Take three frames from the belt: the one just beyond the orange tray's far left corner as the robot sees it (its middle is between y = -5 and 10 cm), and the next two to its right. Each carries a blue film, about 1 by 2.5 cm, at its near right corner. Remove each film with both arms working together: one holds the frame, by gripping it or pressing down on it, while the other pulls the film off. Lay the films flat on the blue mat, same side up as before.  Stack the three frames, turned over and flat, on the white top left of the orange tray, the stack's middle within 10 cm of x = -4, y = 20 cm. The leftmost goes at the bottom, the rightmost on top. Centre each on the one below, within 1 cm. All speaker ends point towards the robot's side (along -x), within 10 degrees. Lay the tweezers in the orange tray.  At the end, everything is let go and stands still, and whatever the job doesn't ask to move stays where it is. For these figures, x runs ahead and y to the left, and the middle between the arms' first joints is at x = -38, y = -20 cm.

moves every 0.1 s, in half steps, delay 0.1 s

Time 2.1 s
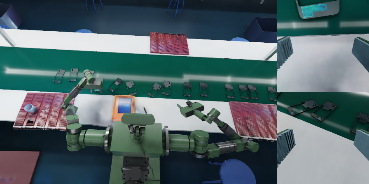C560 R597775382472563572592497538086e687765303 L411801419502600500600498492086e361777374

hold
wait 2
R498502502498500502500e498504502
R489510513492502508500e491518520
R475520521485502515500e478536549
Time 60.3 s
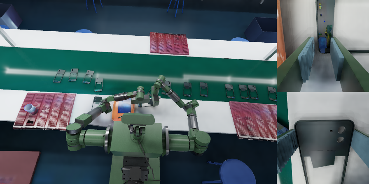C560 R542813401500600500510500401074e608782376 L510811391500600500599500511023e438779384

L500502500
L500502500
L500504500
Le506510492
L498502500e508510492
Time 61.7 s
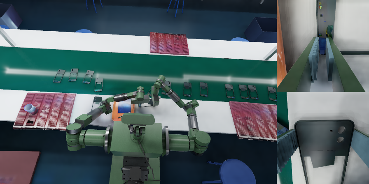C560 R542813401500600500510500401074e608782376 L510812391500600500599500512010e438780383

L500470500
L476462509
L453458518500502500500
L443458523e452468532
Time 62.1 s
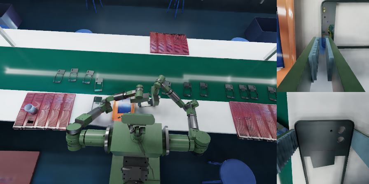C560 R542813401500600500510500401074e608782376 L505804393500600500599500511010e436777385

L443458523e448460535
L467474518
L490492506
hold
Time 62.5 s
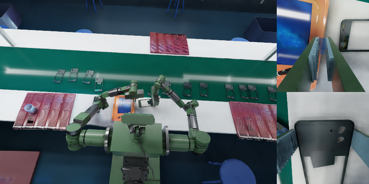C560 R542813401500600500510500401074e608782376 L498799396500600500599500511010e428772390

hold
L477512511e468498508
L422536536500502500500e399496517
L374548550500504502500e347490518
L388538540e368486510
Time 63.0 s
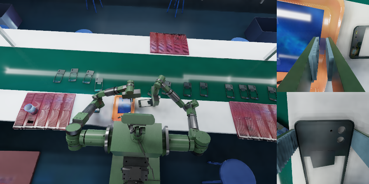C560 R542813401500600500510500401074e608782376 L484805401500600499600500509010e417772391

L447516517e438492503
L488504503
hold
hold
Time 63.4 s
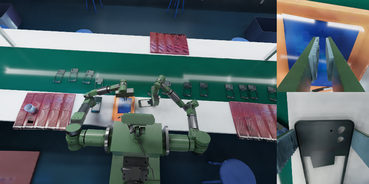C560 R542813401500600500510500401074e608782376 L477807404499600500600501509010e404771392

hold
L496508502
L494514502
L492516500e503532484
L494512500e509536482
L498514498
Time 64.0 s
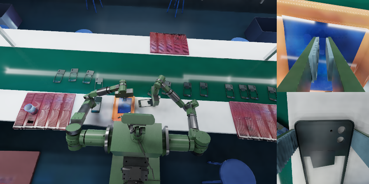C560 R542813401500600500510500401074e608782376 L476809404499600500600501509010e404774391

L500514500
L500510500
L500508500e507520490
L500508500e509522488
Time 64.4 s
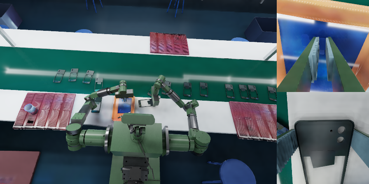C560 R542813401500600500510500401074e608782376 L476812404499600500600501509010e405777389

L502506498500500500510
L500502500500500500510
L500500500500500500505
hold
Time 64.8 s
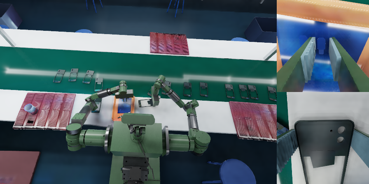C560 R542813401500600500510500401074e608782376 L476812404500600500600500509019e406779388

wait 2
L500478500
L500456500
L500468500
L500490500
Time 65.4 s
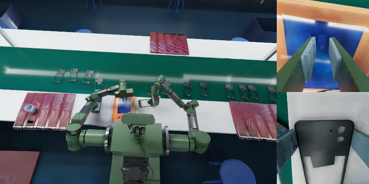C560 R542813401500600500510500401074e608782376 L476807404500600500600500509019e407777389

hold
hold
R500478500 L502478502
R498456502 L504456504498500498500
R493438516510496509490 L509442516495500482540
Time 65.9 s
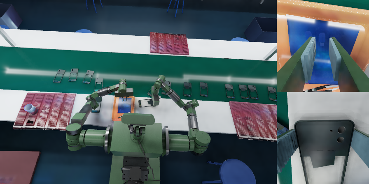C560 R542810401500600499511499401074e608781377 L476804404500600499600500509019e407775390

R487428529519490517490 L511436523490502468540e459466514
R486428537521488523490 L511432527488502467540e449462515
R486432541523488525490 L511430529488502467531
R486432541523488525490 L515432527488502465516
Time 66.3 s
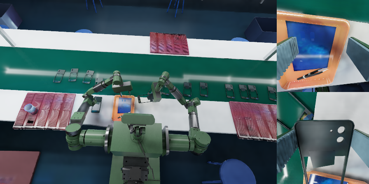C560 R539794408484598514518516403074e610776379 L480789409524597491597477508082e401769393

R486432541523488525490 L515434527488500465500
R486432541523488525490e508508494 L517434529488502467500
R484432541523488525490e500516490 L519434527488502467500
R484432541523490527490 L521432527488502465500
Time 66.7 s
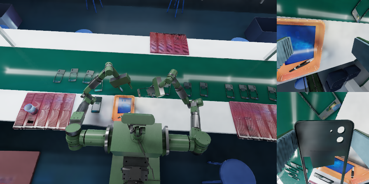C560 R535780417465590527522536409074e615775379 L483775415547587482588454510086e399767393

R484432539523488527490 L521432527488502465500
R486432541523488525490 L523432527488502467500
R486432541523488525490e481526487 L525432527488502467500
R486432539523488527490e469534485 L529430527488502465500
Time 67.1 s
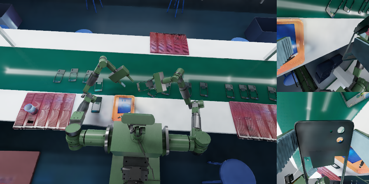C560 R532765425446575539521556420074e615777377 L488761421567570474574434514086e401766393

R482434537521488527490 L531430526488502465500
R484432539523488527490 L533432526488502465500
R484432539523488525490 L533432526488502467500
R486434539521488525490e470518493 L535430524488502467500
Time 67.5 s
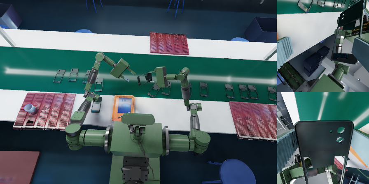C560 R529753432431558543517571431074e612781375 L494748426580551469558420519086e405765394

R486430539523488527490e462520494 L537428524488502465500e548492504
R482432537523488527490 L539430526488502465500e552492501
R484432537521488525490 L541430526488504465500
R484430537521488525490 L541430524488504465500
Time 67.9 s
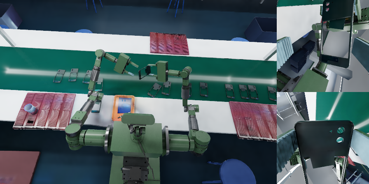C560 R525737442417534544507585448074e606784374 L502732432590522463533409526086e416763395

R484430537523488527490 L543430524488502467500
R484430537523488527490e454500502 L543430526488502467500
R486432539521486527490e448492507 L543428526488502465500
R491460520513492515490 L525458513493502480500
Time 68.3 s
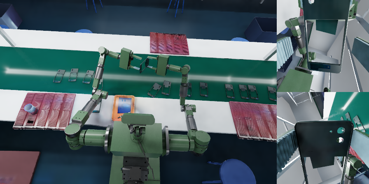C560 R522723450409510539494593464074e600784375 L511717438592495461510406534086e424759395

R496488504 L508488502
hold
hold
hold
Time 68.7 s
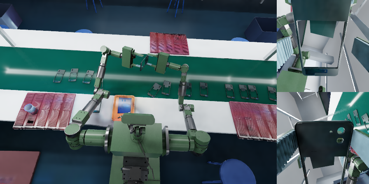C560 R522721451408507539492594466074e598783375 L513716438592493461508406535086e427758395

L506500496502500498500
L512502491504500498500
L514504491504500498500
L512504495
L510502496
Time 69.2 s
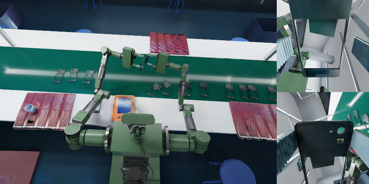C560 R522721451408507539492594466074e597783375 L514716437592492461506406533086e428759395

Re486500499 L510498496
Re484500499 L512500495
L508500498
L506500498e490498502
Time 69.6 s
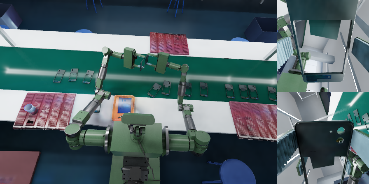C560 R522720451408507539492593465074e596783375 L516716436592492461506405532086e429759394

L506500498e488498503
L504500500502500500472
L500500500502500500472
L500500500500500500485
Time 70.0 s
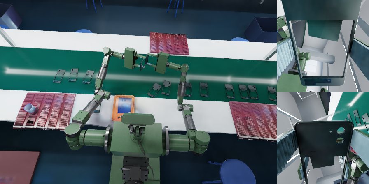C560 R522721451408507539493594466074e596783375 L518715436592492461506405532074e428759394

L500500500500500500485
L500500500500500500485
R500500500498500500514
R500500500500500500513
R500498500500500500506
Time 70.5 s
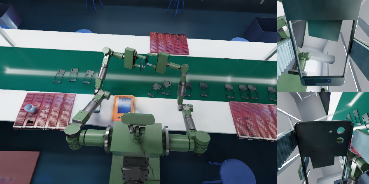C560 R522721451408507539492593465083e596783375 L518715436592492461506405532074e428759394

hold
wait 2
R512490495 L488490505
R524478491 L477482511
R518484493 L482488507
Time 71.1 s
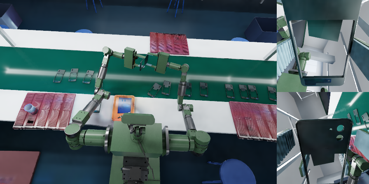C560 R523719450408507539492593465087e596783376 L515714437592493461506405532074e427758395

R506496498e492498500 L494496502
Re488500499
hold
hold
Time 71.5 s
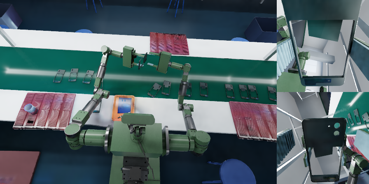C560 R525718449408507539492593465087e596782376 L515713437592492461506405532074e426757395

hold
L496506500502498502490e494502500
L484522499506498510490e482510501
L466546498511496517490e466516500
L448570497515494525490e446526499
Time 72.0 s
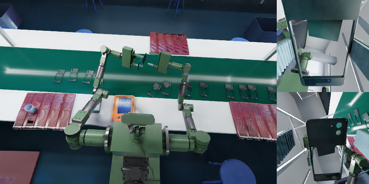C560 R525718449408507539492593465087e596782376 L511718436592500462511404527074e421759395

L432594493518492535490e430534495
L415612488520490543490e415536490
L401630483522490549490e405540485
L389642475523492553490e397538477
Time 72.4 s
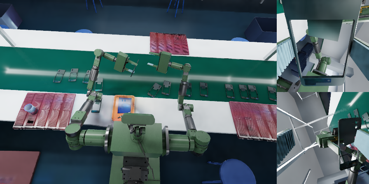C560 R525718449408507539492593465087e596782376 L494740434589533470539409515074e405766393

L376648466523492557490e390536471
L364650457521492561490e386534464
L355648447519494563490e388526457
L351638439517496563490e389520451
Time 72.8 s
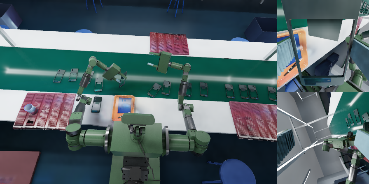C560 R525718449408507539492593465087e596782376 L467771424567572483574433504074e383772386

L348624431517498561490e393512447
L352604425515498557490e397506445
L360586421513500553490e405500445
L370570422512502547490e417496446
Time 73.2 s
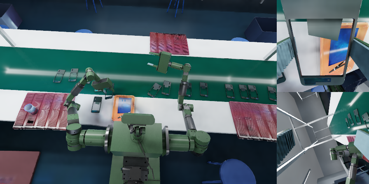C560 R525718449408507539492593465087e596782376 L436794409530595493595470499074e362774376

L384552428510502542490e427492450
L401538435508504534490e440488457
L421524444505504528490e452488464
L444516459503502520490e467490476
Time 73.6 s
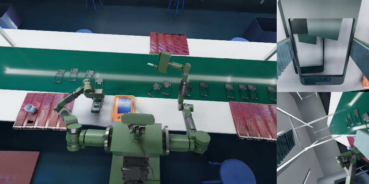C560 R525718449408507539492593465087e596782376 L416802395505600499600495495074e349773367

L469508478502502510490e481494485
L488504491e492498492
hold
hold
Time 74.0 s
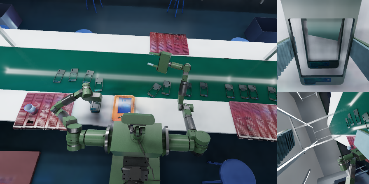C560 R525718449408507539492593465087e596782376 L412803392500600500600500494074e346772364

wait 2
L502512500
L504522498
L504528496e482484491
L502518498e476470497
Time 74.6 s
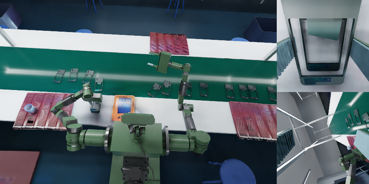C560 R525718449408507539492593465087e596782376 L412807391500600499600500494074e345772363

L496514500
L498516502
L500514500
L500510500e492488498
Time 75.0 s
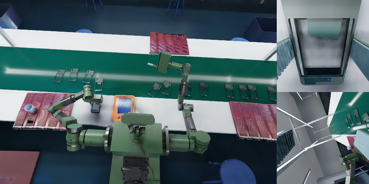C560 R525718449408507539492593465087e596782376 L412809392500600500600500495074e342770362

L500506500500500500514e492486500
L498500500500498500513
L500500500500500500507
hold
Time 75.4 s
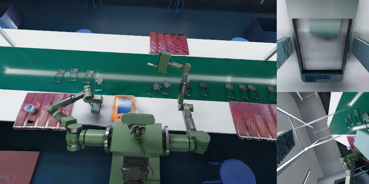C560 R525718449408507539492593465087e596782376 L412811391500600500600500495086e341769362

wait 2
L500484500
L500472500
L526462501500496500460
L552456499500494500460
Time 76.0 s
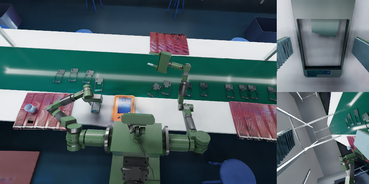C560 R525718449408507539492593465087e596782376 L413806392499600499600501497071e344766366

L564454501500496500460e551472566
L564454501500494500470e551462564
L564452503502494500482
L564454501502496500493
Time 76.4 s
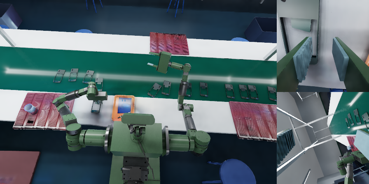C560 R525718449408507539492593465087e596782376 L427796392500600500600500502025e353762377

L538472500
L512492501
L500500500
hold
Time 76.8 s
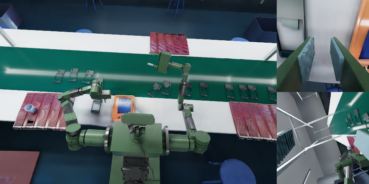C560 R525718449408507539492593465087e596782376 L432793392500600500600500503023e360760382

hold
R498510504500500496500e498498500
R491538514497500486500e496496502
R483578527495502472500e492494504
R480616533492502458500e488492505
R484646535489502448500e484490507
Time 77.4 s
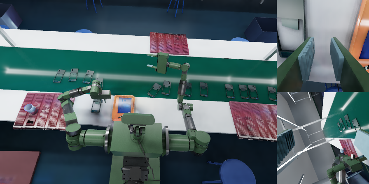C560 R523730453411522540506592462087e595781377 L432793392500600500600500503023e360760382

R497668530485500439500e480488507
R515680519483498433500e478486509
R532680506478496429500e478486507
R552672493476494429500e478484509
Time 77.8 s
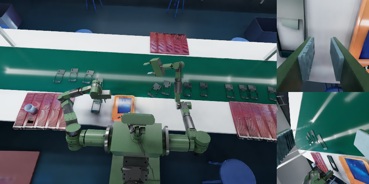C560 R525771458435569532551571451087e590778378 L432793392500600500600500503023e360760382

R569654481474494429500e478484507
R581630470473494433500e480484507
R584602464473494439500e482484507
R580574464473496447500e482486507
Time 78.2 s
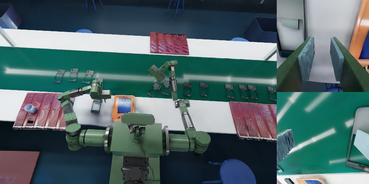C560 R541800452476596513579527445087e586775380 L432793392500600500600500503023e360760382

R568550467478498457500e484488505
R553530473484500469500e490492502
R531516482491500482500e496496502
R512506493496500494500e498498500
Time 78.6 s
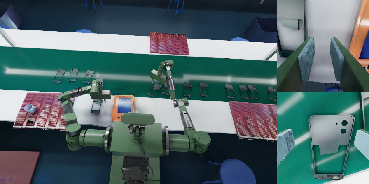C560 R552807447499600500583501444087e584774380 L432793392500600500600500503023e360760382

hold
hold
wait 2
R498506492
R495514486500498500500
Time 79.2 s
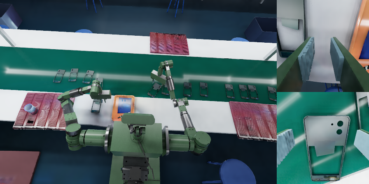C560 R553808446500600500583500444087e584774380 L432793392500600500600500503023e360760382

R495520488
R498520494
R500520498
R500522500
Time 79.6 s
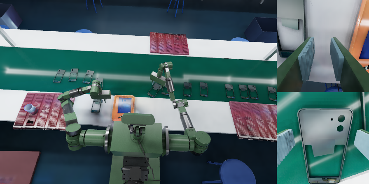C560 R552811444499600499583500445087e583777379 L432793392500600500600500503023e360760382

R500516500e486512491
R500510500e484510491
R498506498500500500472
R498502498500500500472
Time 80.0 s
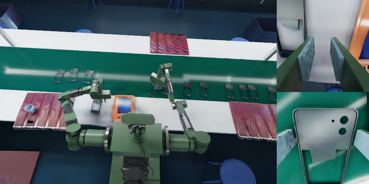C560 R552814444500600499583500445080e582779377 L432793392500600500600500503023e360760382

R500500500500500500485
R500500500500500500485
R500500500500500500485
R500486500
R500474500
R495468484500516500490
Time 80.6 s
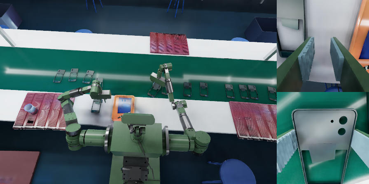C560 R552812444500600499584500445074e581779377 L432793392500600500600500503023e360760382

R490468466500532500490
R488470459500536500490
R488470457500536500490
R493482476500520500490
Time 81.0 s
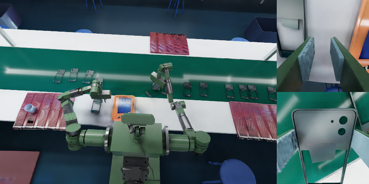C560 R550805437500600500567500426074e579779376 L432793392500600500600500503023e360760382

R498496494
Re490502496
Re490502496
hold
